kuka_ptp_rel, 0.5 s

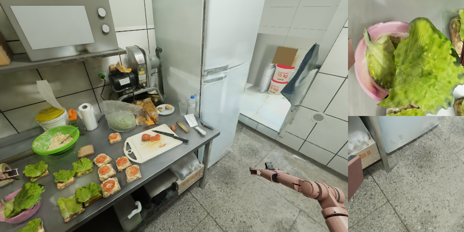R joints -103 83 115 -97 31 45 -16, 570 -463 84, 73 -1 -68, 1 -100 2, 81. L joints -82 -76 56 -123 -14 98 -29, 409 728 217, 39 30 -87, 61 -79 0, 81. Torso joints 298. Base. Camera 54 -1 818, 81 1 -58, 0 -100 -1

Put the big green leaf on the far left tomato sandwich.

L: PTP_REL {A1 0.89, A2 -5.06, A3 4.32, A4 3.11, A5 7.00, A6 -6.39, A7 -2.34}
L: GRIP(59.8)
